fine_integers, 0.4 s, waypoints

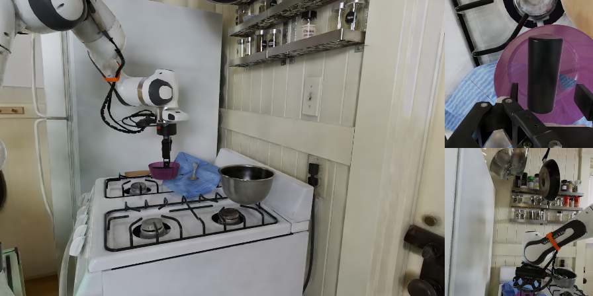R 565 255 106, 2 0 -100, 52 86 1, 64. Camera 74 -656 361, 63 75 -18, 77 -64 4
56456,25507,10585,8373,30133,101,6356

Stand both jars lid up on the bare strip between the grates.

58962,10212,17942,8385,30502,98,8679
